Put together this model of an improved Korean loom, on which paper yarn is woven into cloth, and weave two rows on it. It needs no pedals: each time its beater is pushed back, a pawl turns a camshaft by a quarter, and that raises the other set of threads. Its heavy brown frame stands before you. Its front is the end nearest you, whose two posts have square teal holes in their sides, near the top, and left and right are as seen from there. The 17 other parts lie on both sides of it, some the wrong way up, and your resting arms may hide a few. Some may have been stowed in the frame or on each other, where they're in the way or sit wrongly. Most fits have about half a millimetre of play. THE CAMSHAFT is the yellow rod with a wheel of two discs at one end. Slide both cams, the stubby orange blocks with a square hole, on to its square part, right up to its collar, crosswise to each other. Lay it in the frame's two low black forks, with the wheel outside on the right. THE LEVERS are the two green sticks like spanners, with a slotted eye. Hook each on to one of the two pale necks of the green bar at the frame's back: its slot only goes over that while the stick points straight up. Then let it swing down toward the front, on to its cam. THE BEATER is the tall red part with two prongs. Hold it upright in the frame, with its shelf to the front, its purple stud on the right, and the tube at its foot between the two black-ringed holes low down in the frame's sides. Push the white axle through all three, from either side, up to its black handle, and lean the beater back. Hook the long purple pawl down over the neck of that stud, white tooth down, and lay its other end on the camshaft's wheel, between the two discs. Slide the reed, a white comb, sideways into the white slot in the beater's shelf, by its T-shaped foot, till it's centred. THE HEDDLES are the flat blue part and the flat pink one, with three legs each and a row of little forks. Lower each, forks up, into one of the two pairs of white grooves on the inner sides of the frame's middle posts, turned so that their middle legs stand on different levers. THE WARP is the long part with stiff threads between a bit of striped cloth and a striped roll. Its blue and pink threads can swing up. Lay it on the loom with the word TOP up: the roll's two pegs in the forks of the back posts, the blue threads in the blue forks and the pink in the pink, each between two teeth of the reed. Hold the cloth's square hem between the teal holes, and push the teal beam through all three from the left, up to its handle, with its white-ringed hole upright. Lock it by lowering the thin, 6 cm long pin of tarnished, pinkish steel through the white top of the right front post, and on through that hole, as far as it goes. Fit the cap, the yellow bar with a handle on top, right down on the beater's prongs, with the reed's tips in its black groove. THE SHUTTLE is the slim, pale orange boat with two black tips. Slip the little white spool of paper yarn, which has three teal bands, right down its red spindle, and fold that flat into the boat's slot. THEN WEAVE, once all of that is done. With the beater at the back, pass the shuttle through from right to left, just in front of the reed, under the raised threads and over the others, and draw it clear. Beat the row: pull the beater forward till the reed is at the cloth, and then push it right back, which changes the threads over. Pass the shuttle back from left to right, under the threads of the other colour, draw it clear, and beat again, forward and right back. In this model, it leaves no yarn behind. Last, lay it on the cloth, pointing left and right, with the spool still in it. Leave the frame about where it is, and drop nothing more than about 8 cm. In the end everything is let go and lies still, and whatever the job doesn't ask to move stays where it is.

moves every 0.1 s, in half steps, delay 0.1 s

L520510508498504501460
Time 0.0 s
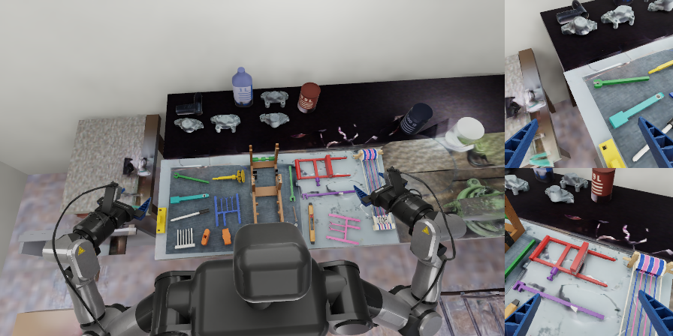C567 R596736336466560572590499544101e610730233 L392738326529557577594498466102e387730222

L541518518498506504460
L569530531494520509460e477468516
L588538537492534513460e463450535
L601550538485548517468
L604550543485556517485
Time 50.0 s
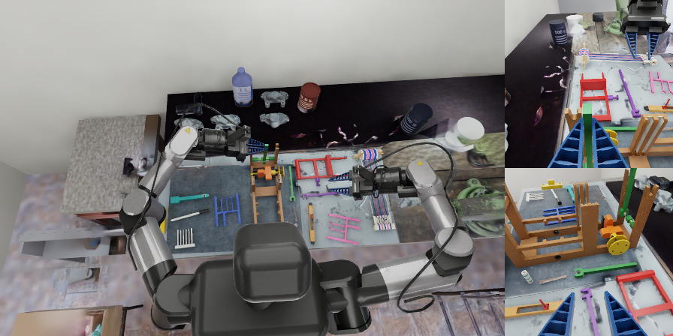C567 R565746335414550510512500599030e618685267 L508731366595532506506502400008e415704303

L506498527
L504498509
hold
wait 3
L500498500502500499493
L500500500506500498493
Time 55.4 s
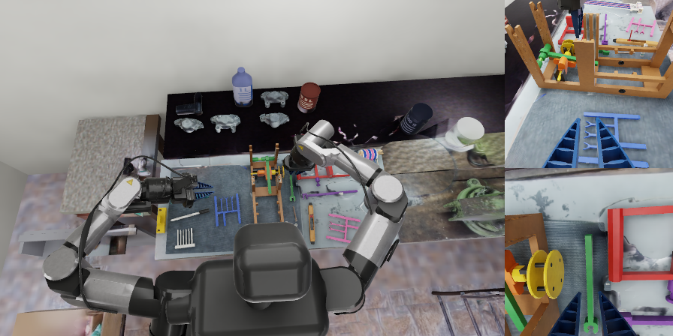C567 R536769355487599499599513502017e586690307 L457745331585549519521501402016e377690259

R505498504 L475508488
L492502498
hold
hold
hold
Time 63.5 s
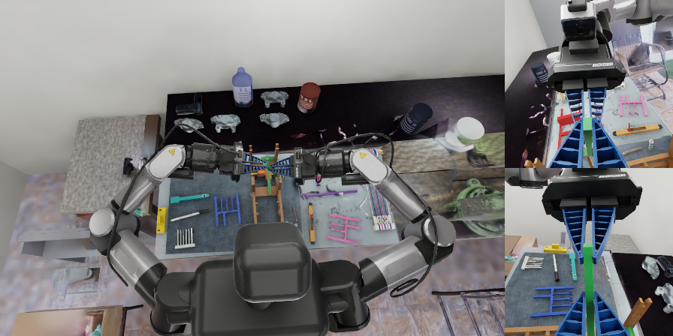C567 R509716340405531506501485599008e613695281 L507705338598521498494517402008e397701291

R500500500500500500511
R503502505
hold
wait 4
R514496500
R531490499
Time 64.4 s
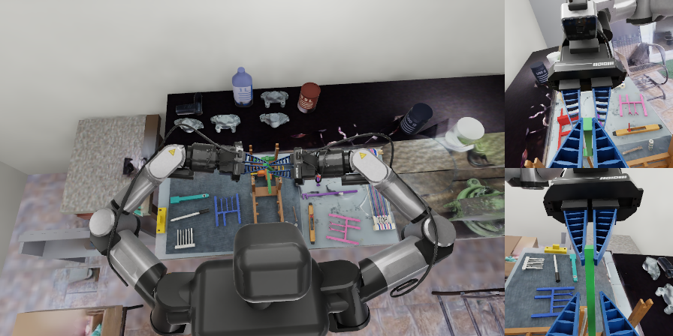C567 R509716339405531505501485599020e613694280 L507705338598521498494517402008e397701291

R551482497
R564478498
R571508498498502497500 L498512518498500504493
R570540496495504496500 L496526537496498505493
R580562494490506492500 L494542562493494514493
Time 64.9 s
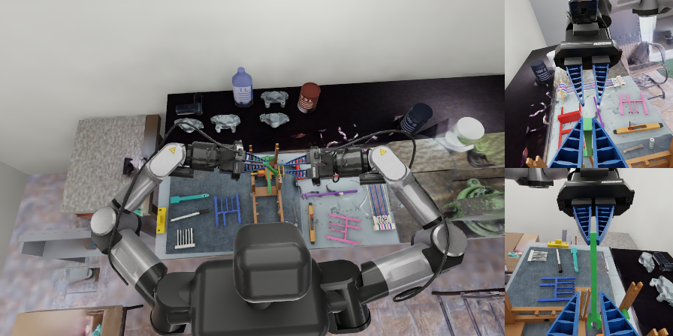C567 R523715338405532505500485599020e616690274 L507707340598522498494516402008e399700293

R591568492488508489500 L492554578487492523493
R596570493488510486500 L490558589486488529493
R595574491486512486500 L490562593484486530493
R593572491486512486500 L493554582486488526493
R593570491487510487500e505506482 L495546571490490521493
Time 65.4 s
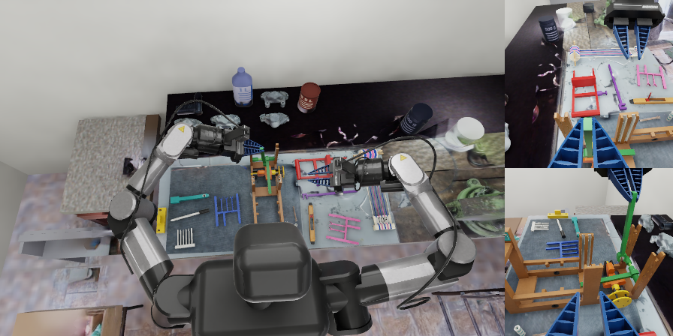C567 R546732336410543509507494600020e618687267 L505722361590542503501504400008e411697302

R580560494491508489500e505516489 L495534554495494513493e561502526
R567550496493508493500 L496526541497496507493
R549536494495504496500 L499510520
R537530494 L501500504
R518516498
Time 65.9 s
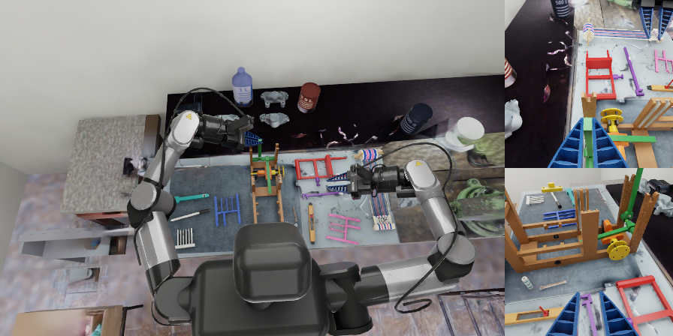C567 R564744335414550510512500599020e619689265 L504729372586550505506500400008e424697307

R504506499
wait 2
L498500501
L498502501
L500506500
L500510500
L500514500
L500516500
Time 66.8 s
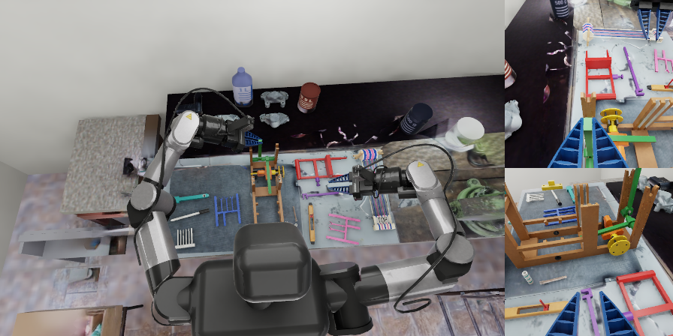C567 R565746335414550510512500599020e619690265 L504729372586550505506500400008e424697307

L500516500
L500516500
L500516500
L500516500
L500516500
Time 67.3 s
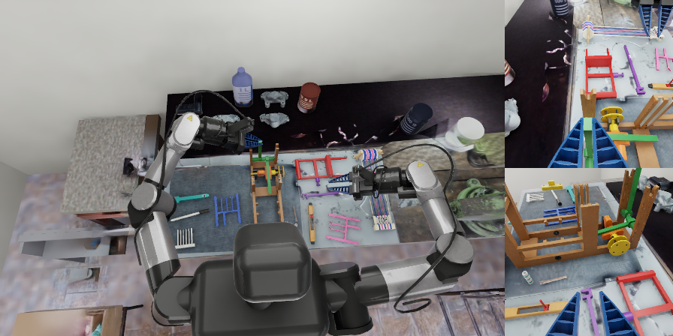C567 R565746335414550510512500599020e619690265 L504732372586550505506500400008e424698307

L500514500
L500510500
L500506500
L500506500
L500506500
L498504501
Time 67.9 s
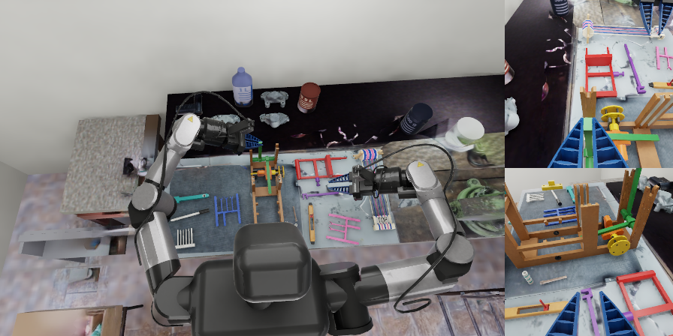C567 R565746335414550510512500599020e619690265 L504733372586550505506500400008e423699307

L498502501
hold
L501502480517500500493
L502502477519500499493
L497504463527502501493
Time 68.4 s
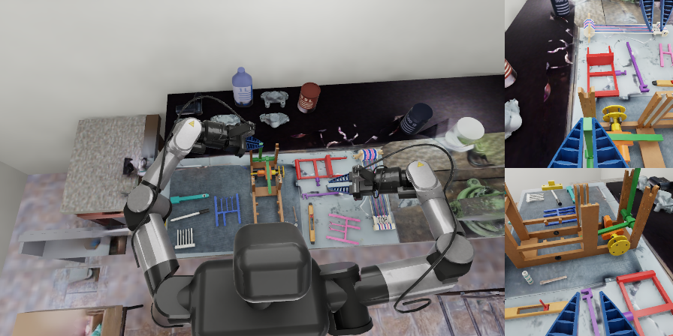C567 R565746335414550510512500599020e619690265 L504734371586550508506505400008e420700306

L499508455538500503493
L499512445544500501493
L499518445545500503493
L499522448544500504493
L499524448543500503493
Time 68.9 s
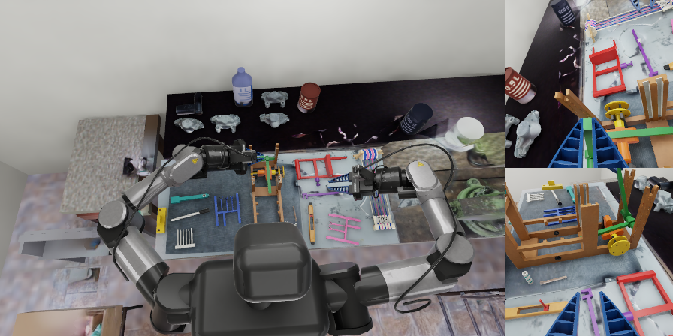C567 R565746335414550510512500599020e619690265 L505737359585545526505542409008e400702294

L498528451543500503493e460504459
L499518469526502502493e479506476
L498506489507502500493
hold
hold
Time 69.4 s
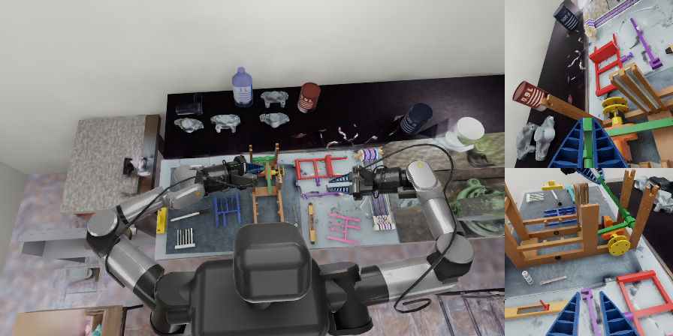C567 R565746335414550510512500599020e619690265 L505741351585539535504562422008e393702287

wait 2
R505514511502512499508 L498500501500498500514
R510528522502524499508 L498500501500500500508
R518540524502544496505 L500500500501502502505
R520542525503560498500
R515544512500558500500 L503492491
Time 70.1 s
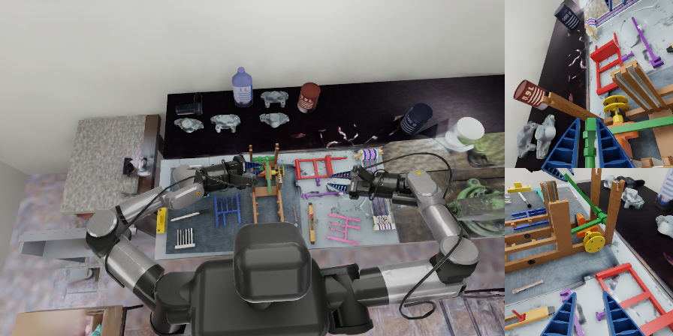C567 R567749342419548534536495593027e619684261 L504741352585539536504562421016e393702287

R515542497494540499500 L503492491
R511534502498538501500 L502486492
R510524508503536501500 L499492496
R505524504502538506500 L500478486
R507520507503534505500 L499484488
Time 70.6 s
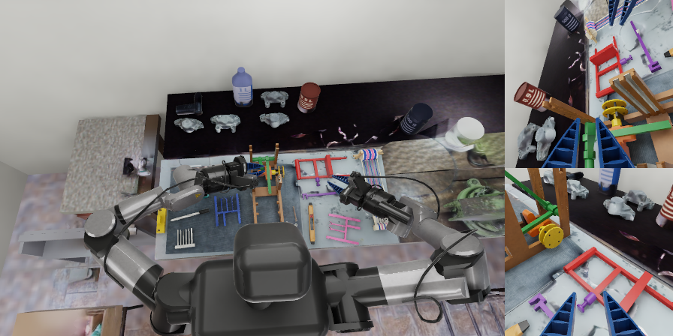C567 R570757345436546561567494574027e617672260 L505739350585539535504562421016e392700287

R503520508503536508500 L500474483
R506520508504534507500 L499486488
R502524511508540512500 L466498485494498499500
R504522509507534510500 L464508490493498500500
R504530509509544513500 L447514485489496498500
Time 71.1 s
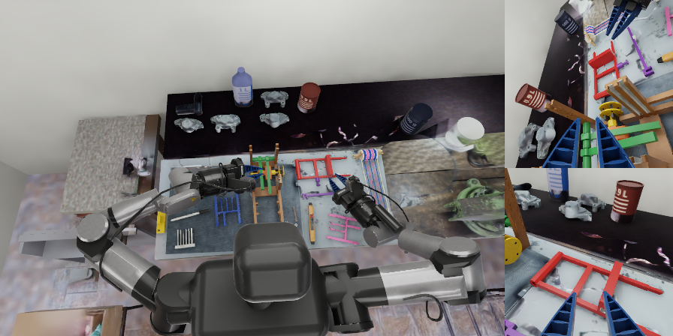C567 R573761349461537584589494544027e619681258 L502735345585540535505560420016e389696283

R511532519514552514500 L421516471475496495500
R503542515513548520500 L393528466459490494500
R505534518512534514500 L388524467454486492500
R508530519508522509500 L387526465449486493500
R506516513505510504500 L388524467453488495500e477492441
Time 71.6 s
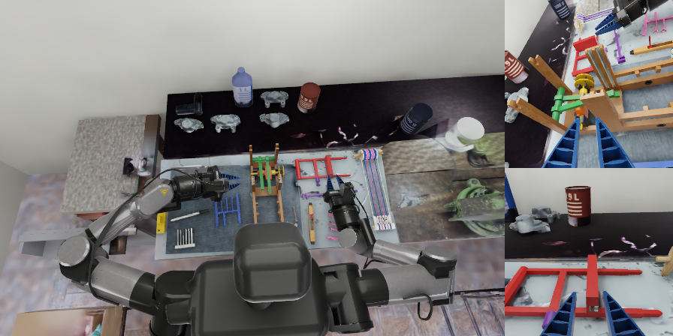C567 R576769353490525596599501510027e620706257 L483740338585544528511537408016e381697269

R501506504 L391524470456488496500e483490446
L404520473466488496500
L417518476474490498500
L438514479484496498500
L454510485493498500500
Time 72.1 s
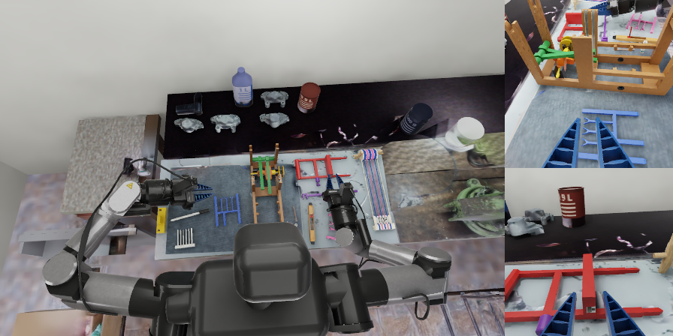C567 R577771355494523597600502506027e619711257 L456746330585550520521502402016e377693257

Re499494513 L477504491
Re499494513 L492500498
hold
hold
hold
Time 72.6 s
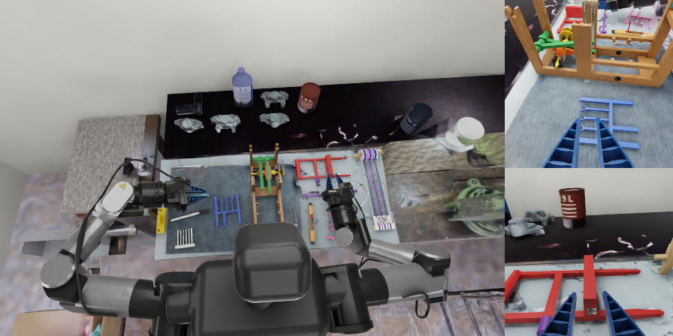C567 R576770355494522597600502506027e619710258 L452747328584550519522500403016e376692255

hold
hold
hold
hold
hold
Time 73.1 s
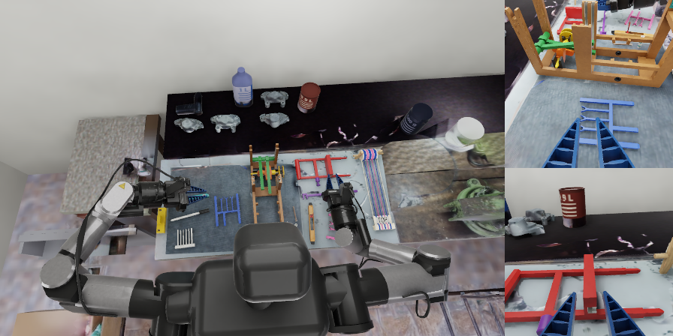C567 R576771355494522597600502506027e619710258 L452747328584550519522500402016e376692255

R499510513
R498518526
R493522533
R494518538
R495512535
R494506531
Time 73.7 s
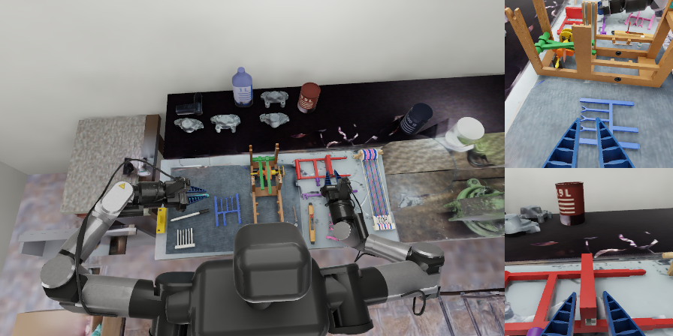C567 R576775361494523597600502506027e617715261 L452747328584550519522500402016e376692255

R495502521e492502524
R496500512e495496525
R497500507
hold
hold
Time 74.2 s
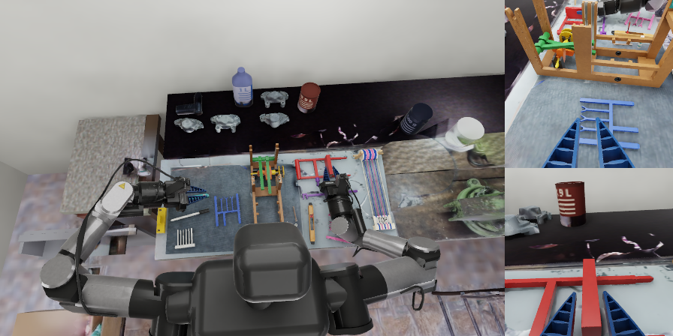C567 R576776365494522597600502506027e616715264 L452747328584550519522500402016e376692255

hold
hold
R500500500500500500472
R500500500502500499472
R500500500500500500485
R499502498500500500485
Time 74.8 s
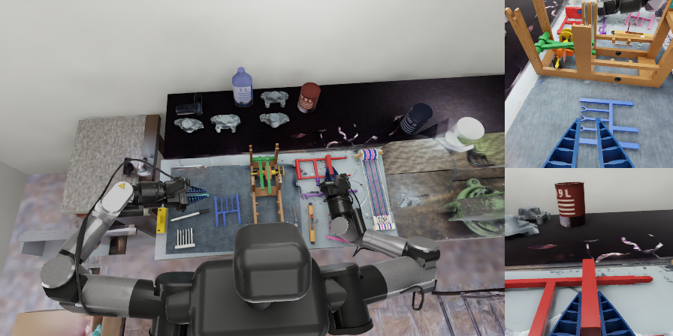C567 R576776365494522597600502506015e616716264 L452747328584550519522500402016e376692255

R499502498500500500485
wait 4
R500476500
R500452500
R498414501502498496490
R494390502502496496490
R485374496504488492490
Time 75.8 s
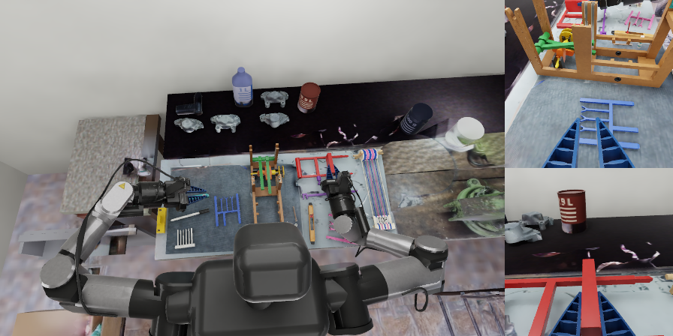C567 R575766364494524597600501506015e618706264 L452747328584550519522500402016e376692255

R477370491505482487490
R466376482507476481490
R456378474508470476490
R445388465510460472490
R437392460514454467490
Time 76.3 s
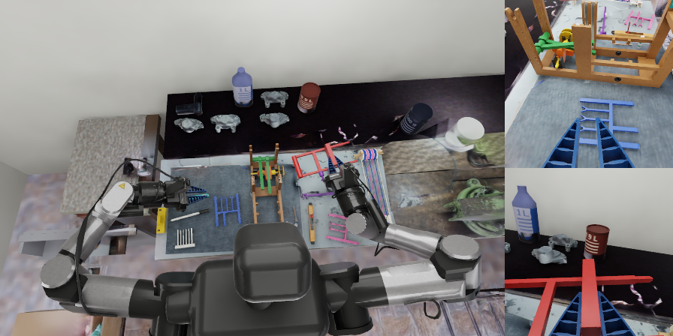C567 R567736359476522595595486527015e618677259 L452747328584550519522500402016e376692255

R430410453519448461490
R421420447527442458490
R420440443531442460490
R422450444535442462490
R419466444541442465490
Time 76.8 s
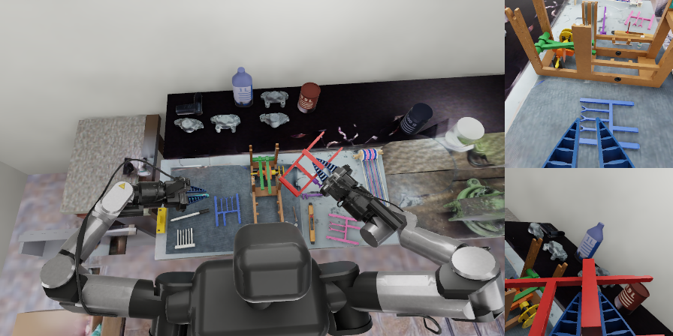C567 R546716345438518576560448561015e611657251 L452747328584550519522500402016e376692255

R417474445546442469490
R415490442548442478490
R416500443551444483490
R416520443552446487490
R417534445552448491490
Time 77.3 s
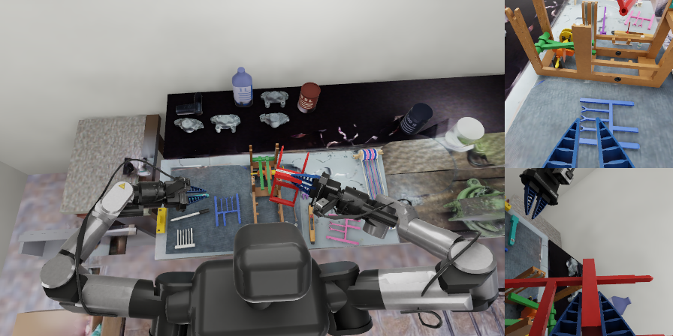C567 R524714329409511541512413549015e614666256 L452747328584550519522500402016e376692255

R435548457544458497490
R449554471533470502490
R471550486518484502490
R485540496508492502490
R494520499
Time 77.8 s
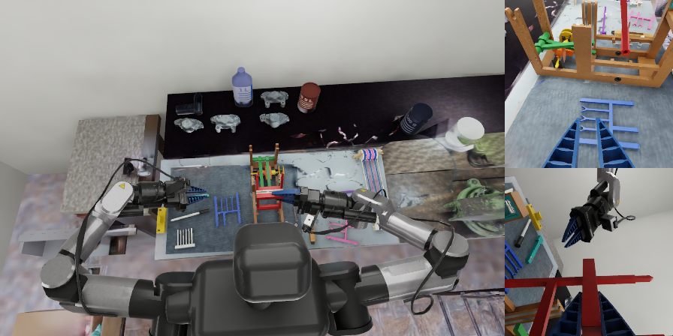C567 R511728320401506516498403522015e619692265 L452747328584550519522500402016e376692255

hold
R500496500
R500496500
R498496501
hold
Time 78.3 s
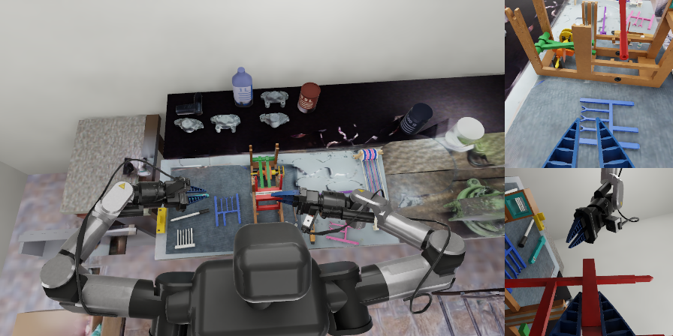C567 R511730320401505515498402521015e619694266 L452747328584550519522500402016e376692255

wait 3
R501500502
R501502502503502501490
R502506499
R501508497
R501510497503500501490
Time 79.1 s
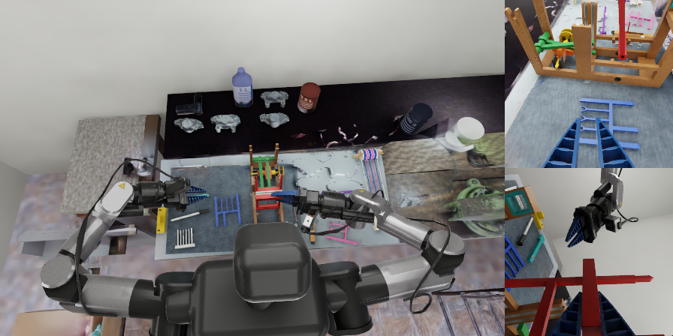C567 R511730320401505515499402520015e619695266 L452747328584550519522500402016e376692255

R499512496
R501512494504500499490
R501510494
R501510494503500501490
R501510494504500502490
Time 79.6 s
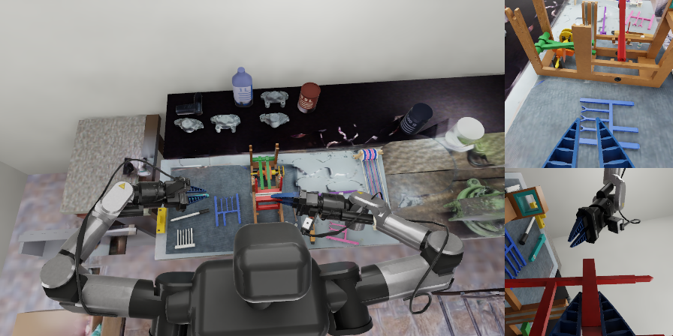C567 R511732319401504516499401517015e619696266 L452747328584550519522500402016e376692255

R502512496
R501508497
R501504497
hold
hold
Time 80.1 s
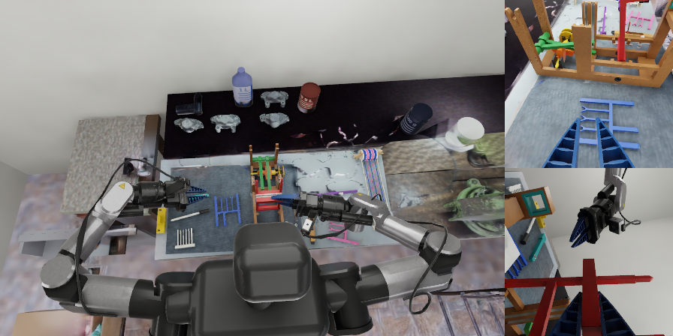C567 R511733319401503516499401516015e619698266 L452747328584550519522500402016e376692255

hold
R500514493507500500490
R499524488512500499490
R501532487510500501490
R501532487508500502490
R501532487508502502490
R501530487510502501490
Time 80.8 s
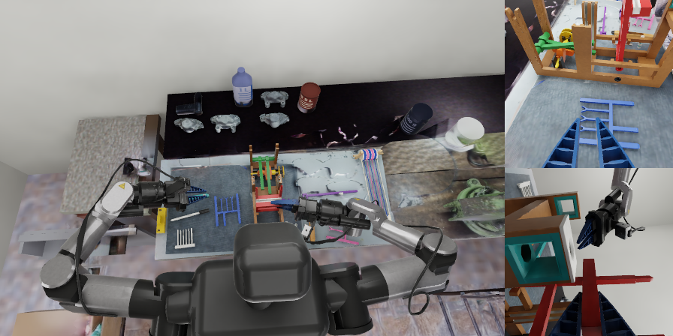C567 R511739316401501516500400506015e619703265 L452747328584550519522500402016e376692255

R502528489507500500490
R502528492507500500490e497538481
R500530493e498538479
R503532498
R500500500500500500490
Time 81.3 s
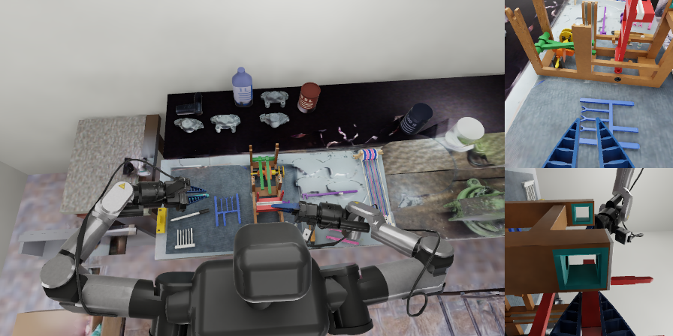C567 R511742314401498515502400499015e619707263 L452747328584550519522500402016e376692255

R500500500500500500490
R497500499
R500496500
R500494500
R501498504494502499490
